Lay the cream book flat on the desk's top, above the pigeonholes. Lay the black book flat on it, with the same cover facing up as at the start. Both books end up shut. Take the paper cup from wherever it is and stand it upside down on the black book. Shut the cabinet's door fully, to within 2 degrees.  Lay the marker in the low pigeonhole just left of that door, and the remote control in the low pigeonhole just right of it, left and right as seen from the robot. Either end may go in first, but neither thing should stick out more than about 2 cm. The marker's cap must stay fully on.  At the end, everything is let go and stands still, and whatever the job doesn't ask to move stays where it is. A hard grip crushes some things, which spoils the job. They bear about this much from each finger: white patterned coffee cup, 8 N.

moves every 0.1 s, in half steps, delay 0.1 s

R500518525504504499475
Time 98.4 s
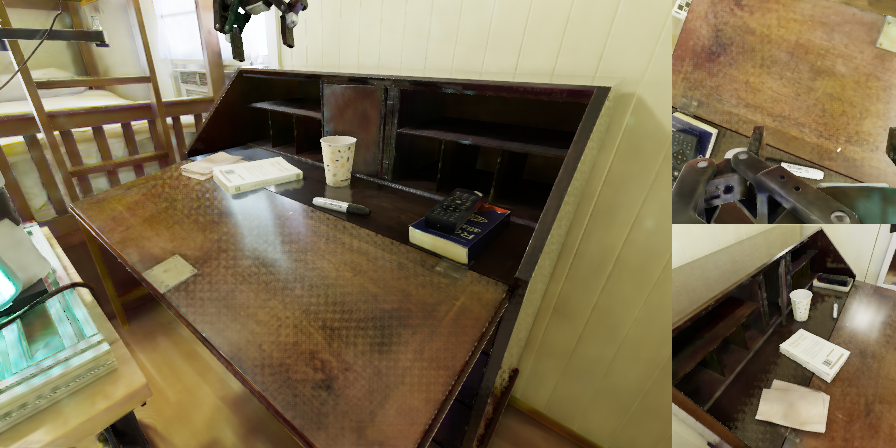C528 R473506390508594468409521537084e368416351

R499534550508508498475
R499550575514512496477
R498544565512512497486
R501546568512514497494
R502548572514516496500
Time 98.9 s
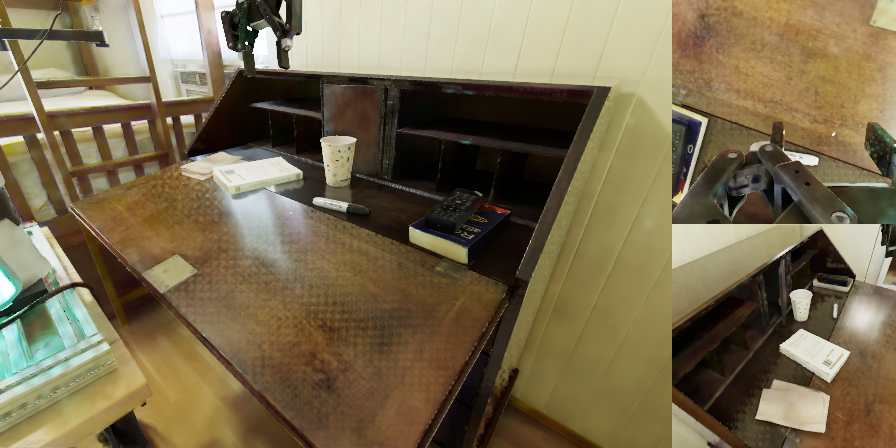C528 R473512399508595471411520541059e371416354

R501552582515516496500
R500540564514514496500
R501542566514514498500
R500546572514516498500
R501550582515516496500
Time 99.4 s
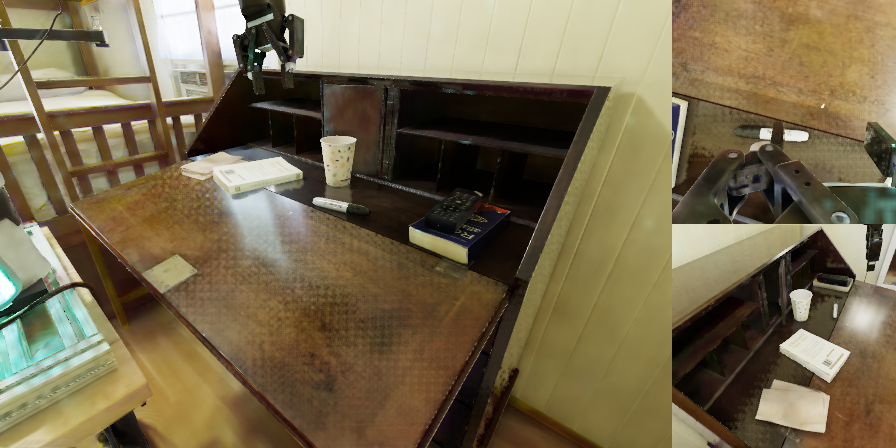C528 R473520411508597478415518549059e375416358

R501540566512514497500
R502542570512514497500
R503544574514516498500
R503550584518516497500
R505538567514514496500
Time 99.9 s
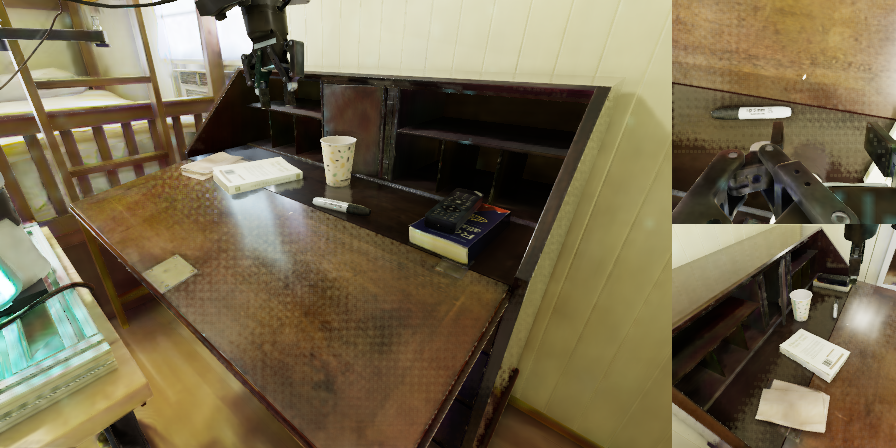C528 R472528422509598483418517555059e379417363

R506540569512514497500
R505542575514516496500
R506546587516516498500
R506536571512514499500
R507540573512514499500
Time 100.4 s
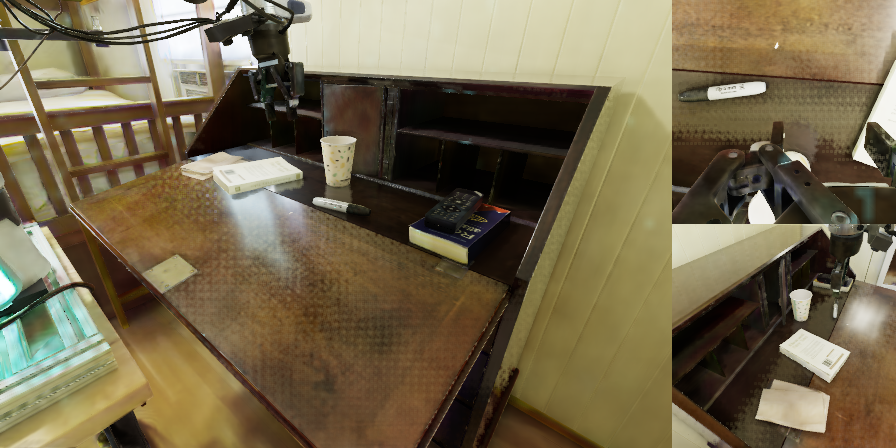C528 R471537433510599490423514562059e384419369

R508542578514516498500
R508548587515518496500
R508538570512514497500
R507540573512514499500
R508542578514516498500
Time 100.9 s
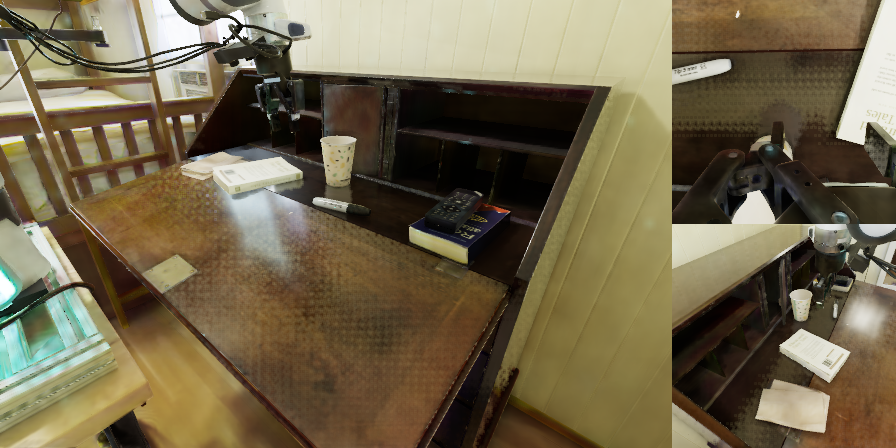C528 R471545446512599496428511569059e390422376

R509548589516516498500
R508538570512514499500
R507542573512514499500
R508544578514516498500
R508546585515516496500
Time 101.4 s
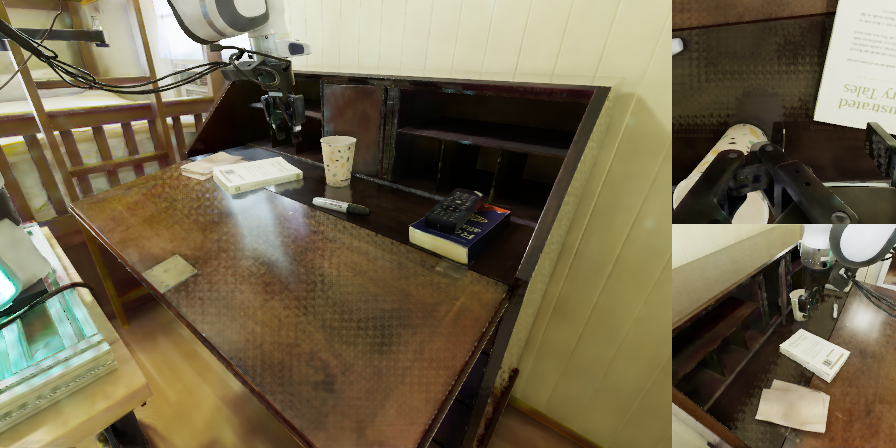C528 R471552457513599502433507574059e394425383

R506538571512514497500
R507536564510512499500
R509530558510512499500
R510524553510510499500
R509522549510510497500
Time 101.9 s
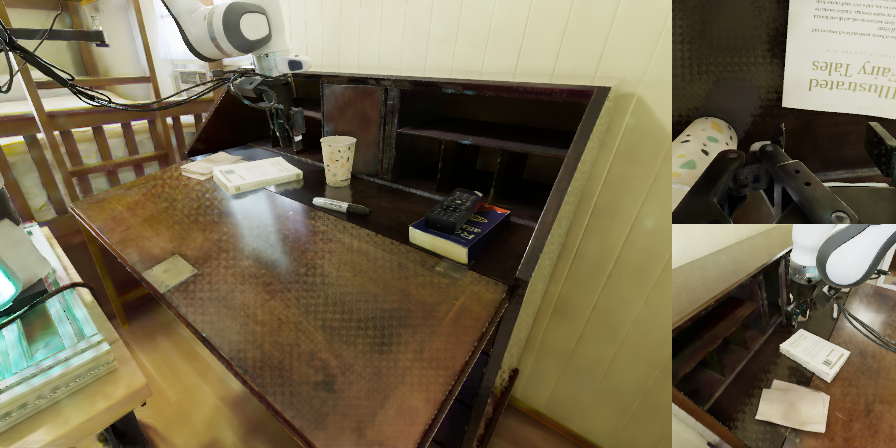C528 R471560468515599507438503578059e398430390

R507518544508510498500
R506514538506508498500
R507512533506508498500
R508510531506506498500
R510510529506506498500
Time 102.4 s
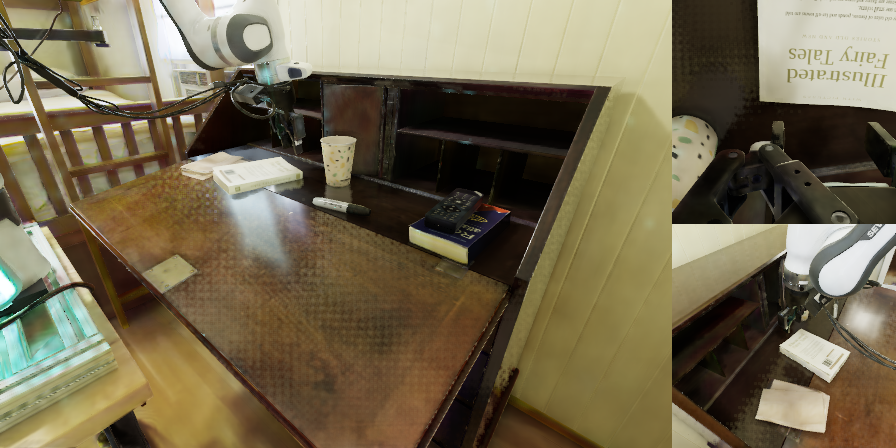C528 R471563472516598509440502580059e400432393

R510512529506506498500
R509508525506506498500
R508504521504506499500
R506502515
R505498513
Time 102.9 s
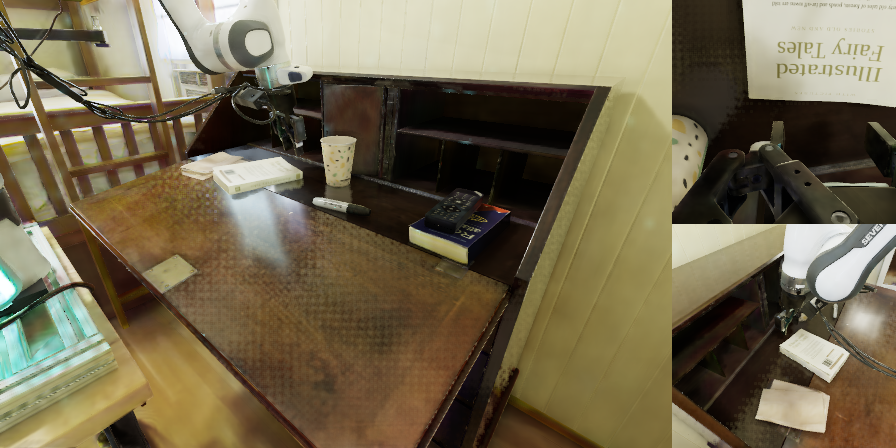C528 R471565475516598511441501581059e401434394

R507498511
R507498511
R506500509
R504502507
R503502503
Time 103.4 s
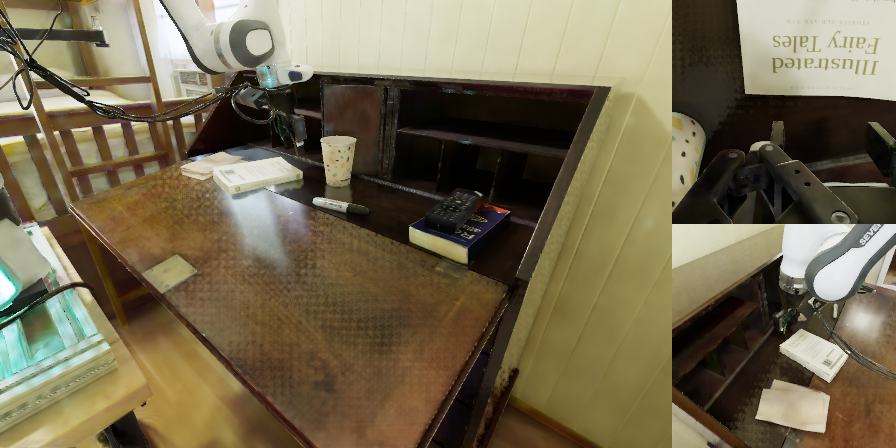C528 R472564476517598511442500582059e401434395

hold
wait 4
R505522503
R510546506
R515570510
R520584511
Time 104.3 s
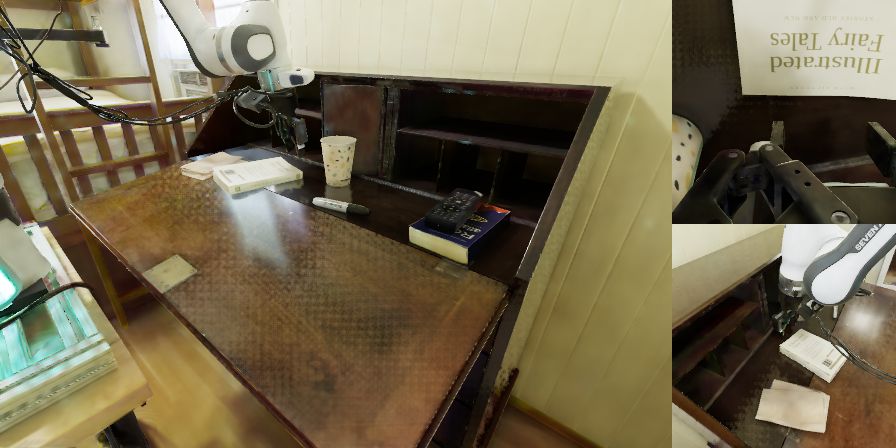C528 R473569476517598512443500582059e402436397

R501564510501494502500
R481538507500488500500
R464512505500482500500
R453496504500476500500
R447492502500472500500
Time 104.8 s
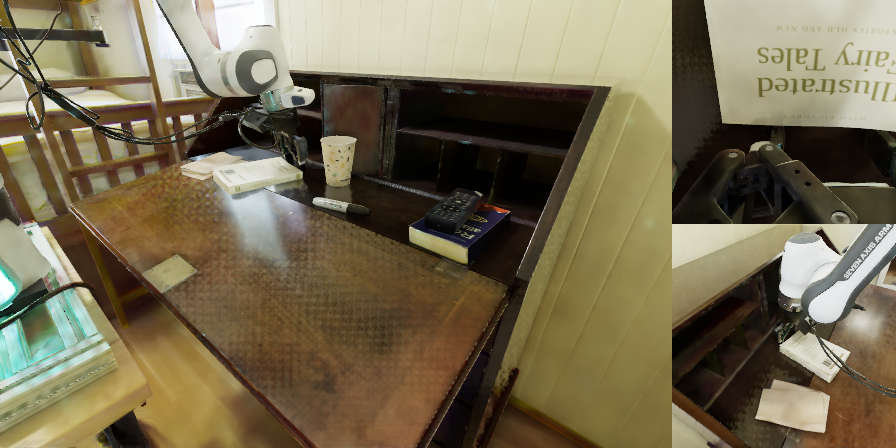C528 R471578479516598513439500579059e405441401

R441490497500468500500
R438488493498468501500
R436488492498466501500
R451488488498474501500
R466488482498482501500
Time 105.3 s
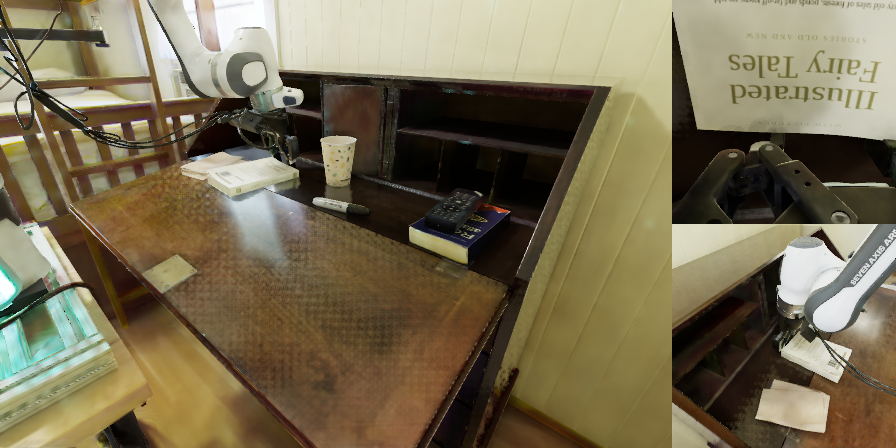C528 R462578482514598515428499570059e404440401

R485458483498488501500
R495428487498490501500
R477412469505498511525
R455406446512506524525
R436414424517512533524
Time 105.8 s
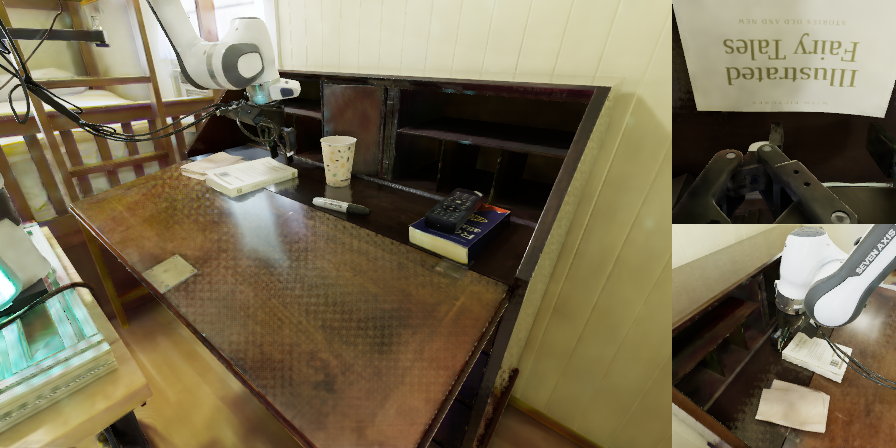C528 R461572484512597519428495570065e402437397

R424424408518514537515
R435446420511508526507
R432450421513508526500
R424452423516510529500
R435460434512506524500
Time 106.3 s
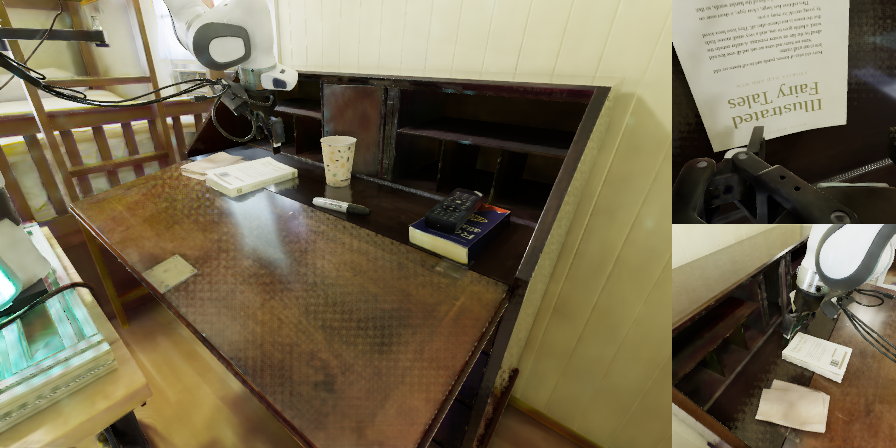C528 R451561474494594533443469576084e398427384

R439460431514508523500
R436460430519514524500
R430464430525520524500
R431468427529524523500
R437478432532526519500
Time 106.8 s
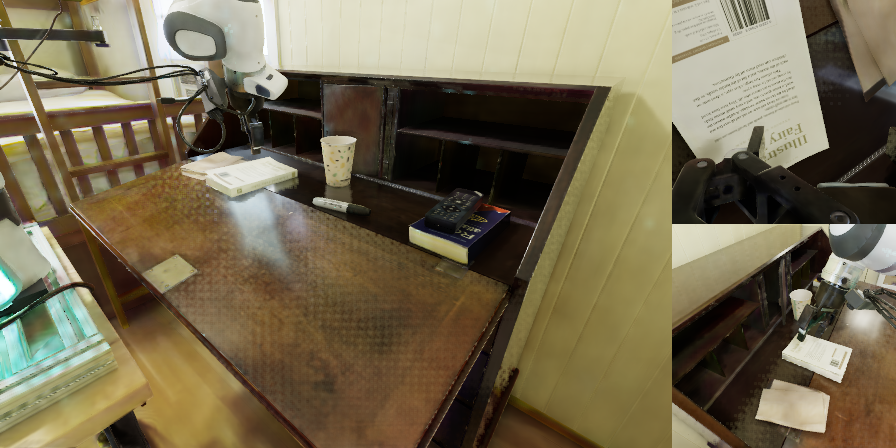C528 R442557466485586549463449578084e391422377

R442486437533528514500
R445492442532530510500
R448496445533530508500
R451496449533532508500
R456494452535532507500
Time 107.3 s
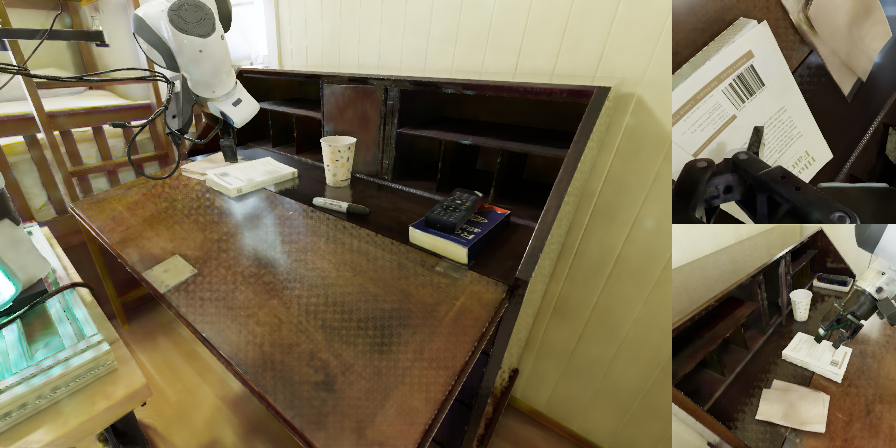C528 R433558458491572568488431571084e384419373

R460494451536534505500
R464494451536534505500
R466494451536536505500
R468494450536536505500
R468496450536538503500
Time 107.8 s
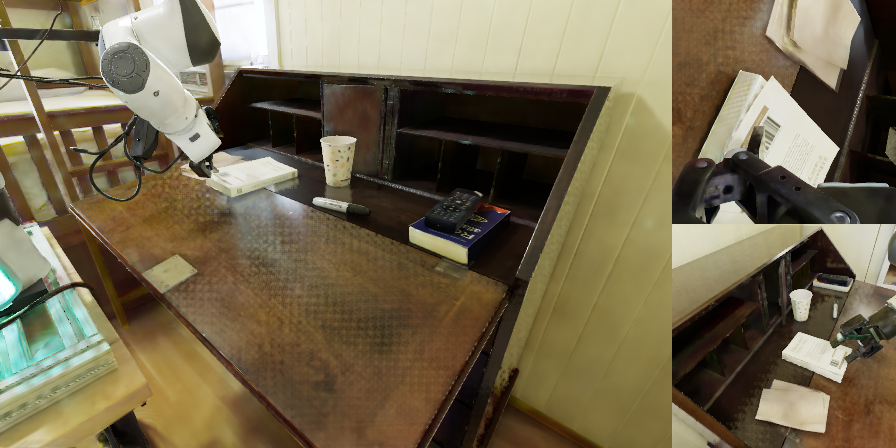C528 R426560452505556583511417555084e382419371

R470496448536538503500
R478516456529538501500
R487530466520536499500
R494542477514532496500
R496544486507522496500
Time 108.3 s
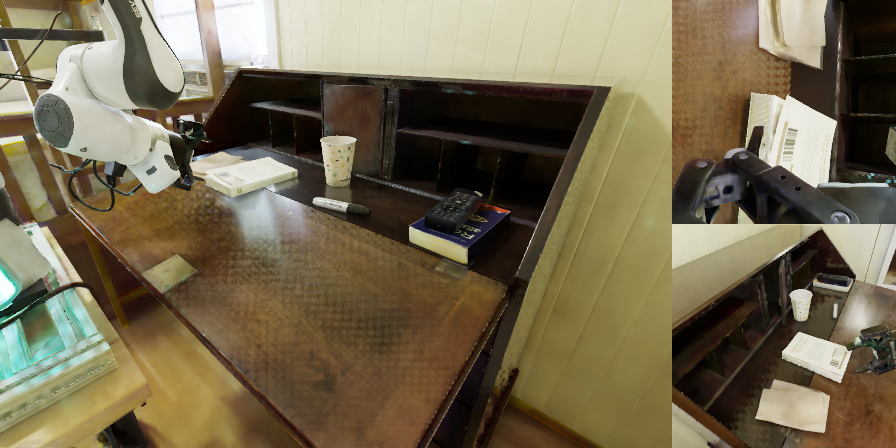C528 R422562447524542587525410537084e385419371

R497542495503514497500
R498536499501510498500
R501528502501508496500
R503522503503506495500
R501520504503502495500
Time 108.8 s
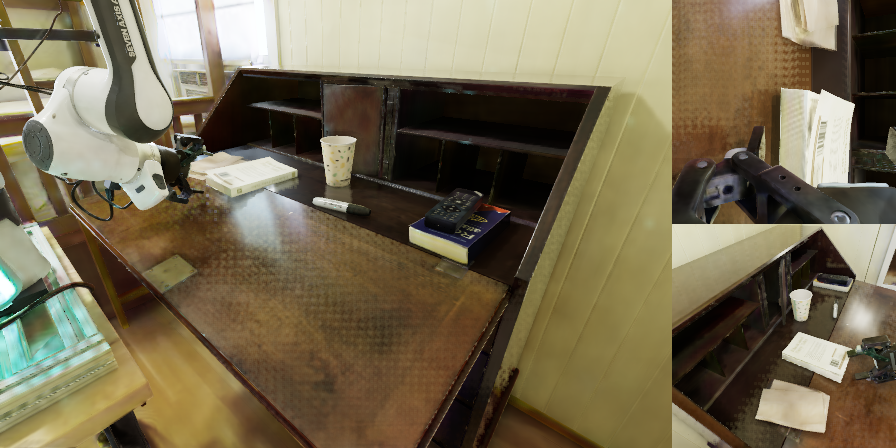C528 R422569445533541585529410533084e396424376

R501520504
R503518503
R503512503
R501504502
hold
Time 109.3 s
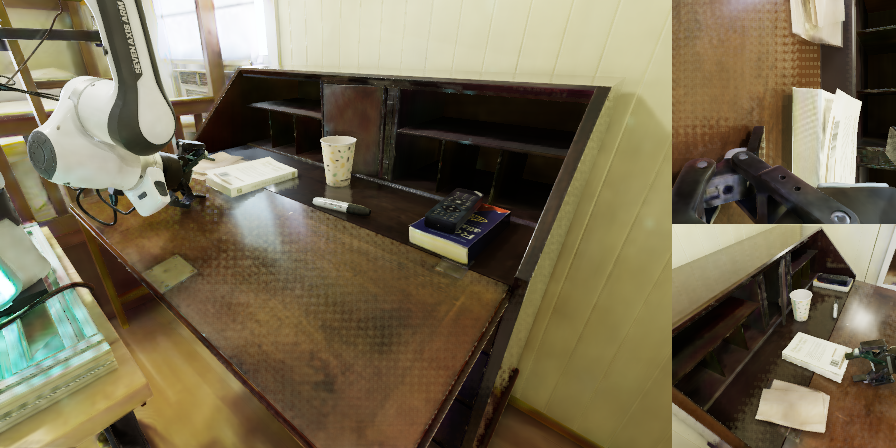C528 R423572446534540585529410532084e401426377

hold
hold
R498504501
R498504499
R499504498
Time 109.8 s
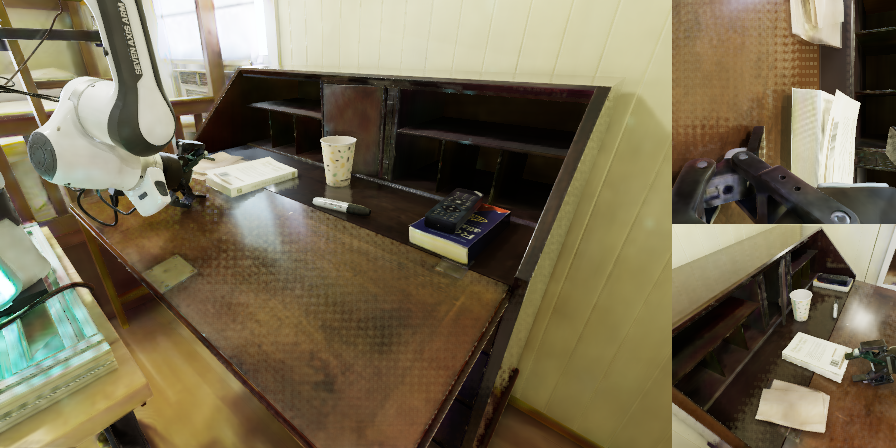C528 R423572446534540585528409531084e402427378

R499504496
R499506496
R499506496
R499506496
R500498500501500502500
R501492504502500506500
R508492506
R515494510
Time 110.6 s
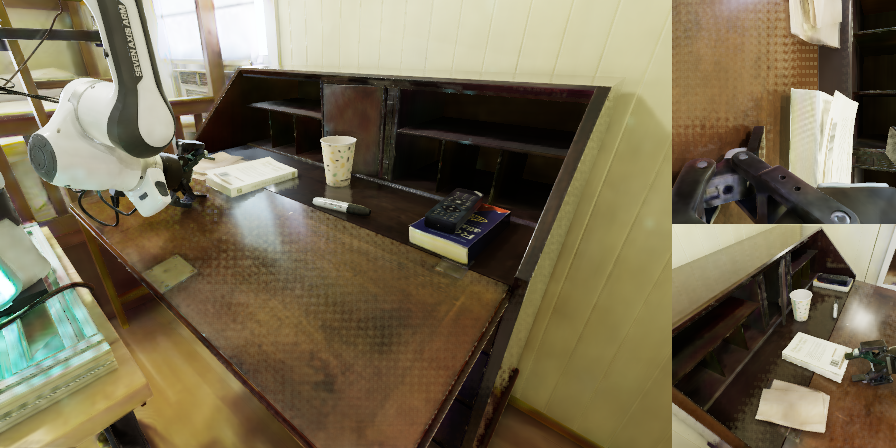C528 R423572446534539585527409531084e403427378

R520494511
R520496511
R520496505502498506500
R522498498500498506500
R523498494500498506500
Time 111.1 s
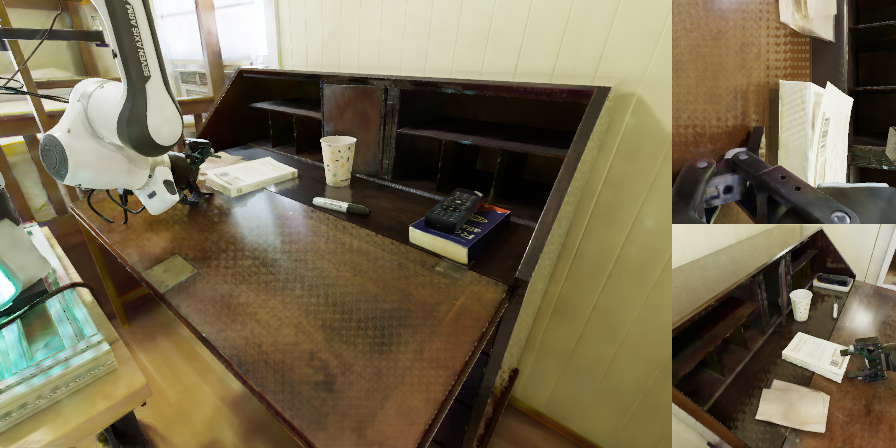C528 R427571448535537586526408530084e404427377

R525498491500500506500
R525498491500500506500e503496479
R525498491498500509500e503496479
R525498491498498509500
R523498492498498507500
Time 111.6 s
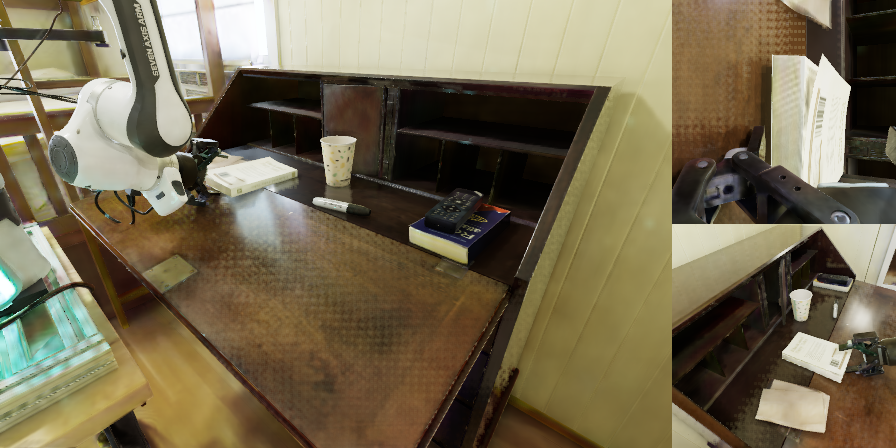C528 R431571447536537586526408529084e405428375

R516498498498498507500
R511496501498498507500
R508484506502498506500
R510470508503498503500
R517456518504498501500
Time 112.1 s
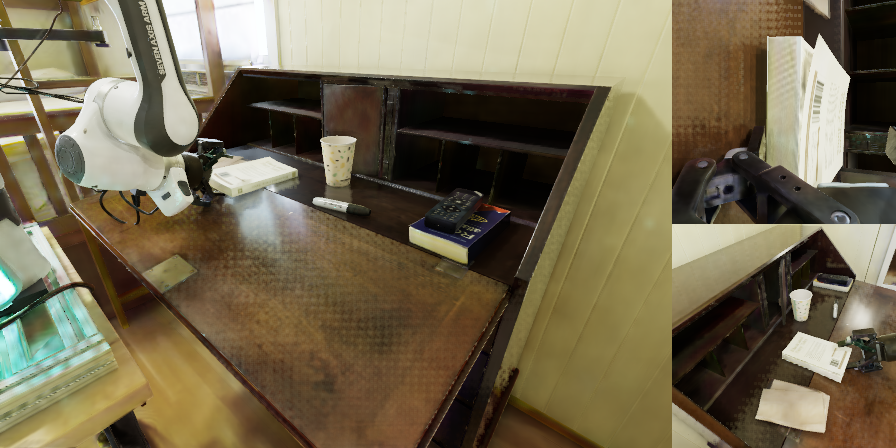C528 R434570446536537586526408529084e406428374

R524446527506498498500
R535444540
R546446550502500499500
R553450559
R556454564500502500500
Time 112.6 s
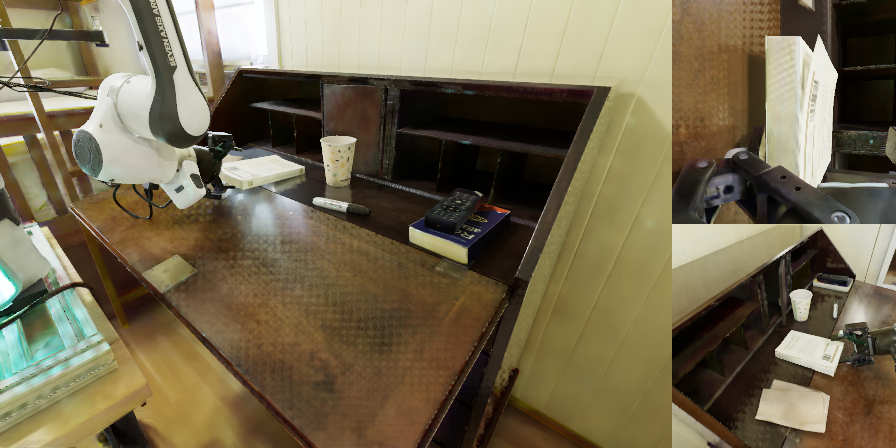C528 R441567452536535586524407527084e405427374

R552458563
R544462559
R535470553499502502500
R519476541
R514480538
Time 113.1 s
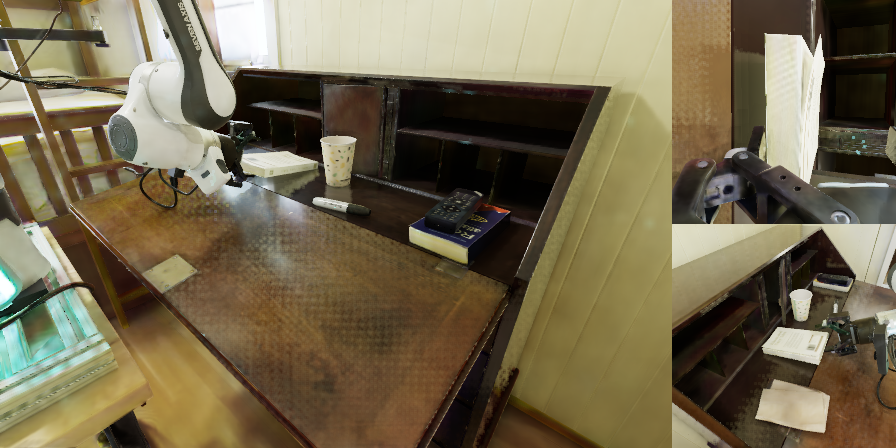C528 R450563459538535586522407528084e405427375

R511480534
R511480532
R511478532
R509478533
R509476533
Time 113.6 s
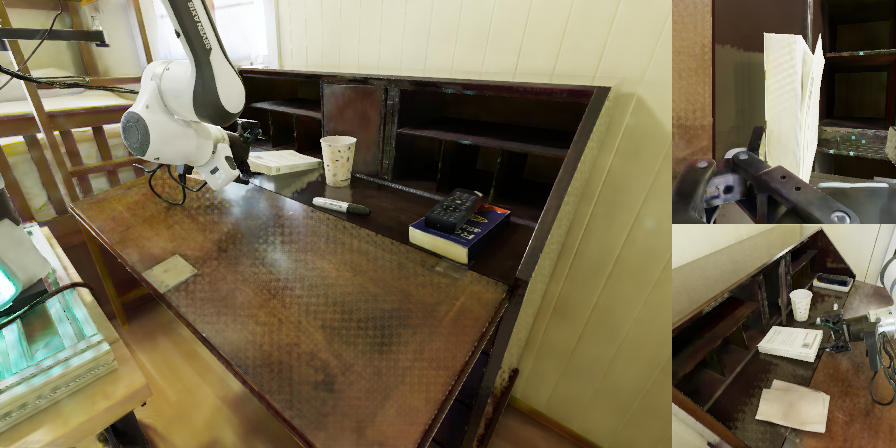C528 R454563463538535586522407528084e406428376

R509476533
R506476530
R503476526501502504460
R500476523501502504460
R497476521501502504460
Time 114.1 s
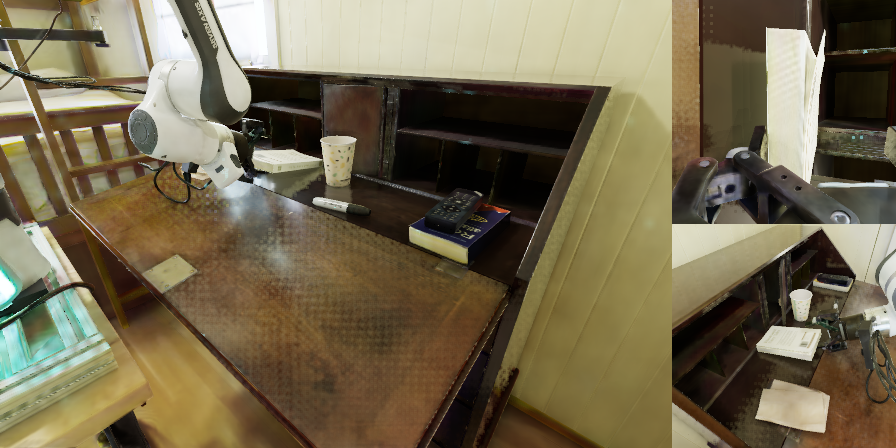C528 R455563464538535585522407529078e407429376

R497476519501502504460
R497476519501502504460
R496476516501500504460
R496478509501500502460
R500482500500500500461
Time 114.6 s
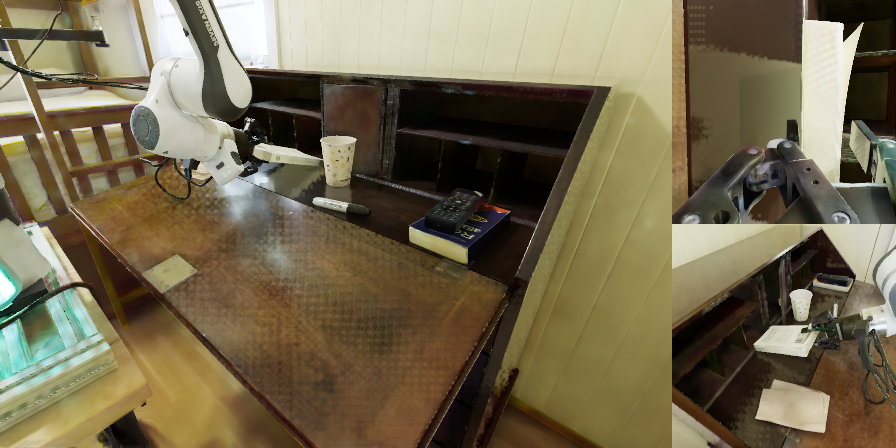C528 R455562467538536585524407528035e406429377

R499488496500500500470
R498492494500500500475
R498494494502500499475
R497496497501500498475
R497496497
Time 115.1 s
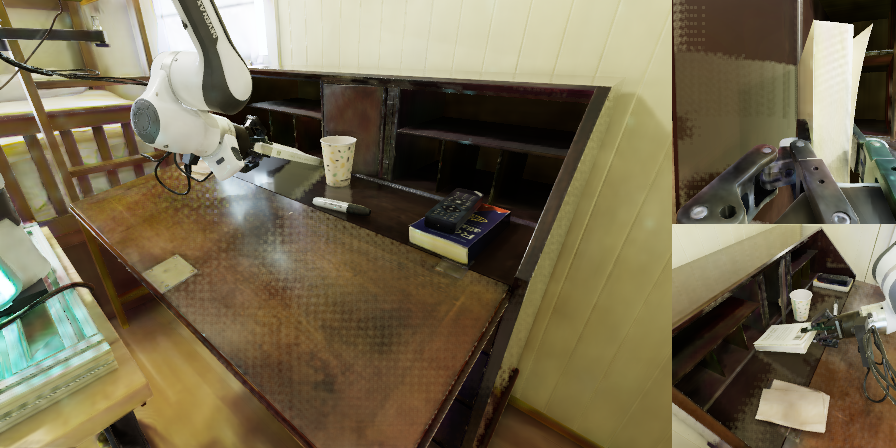C528 R455560467538536585525407529025e404428377

R497496497
R499496498
hold
hold
hold
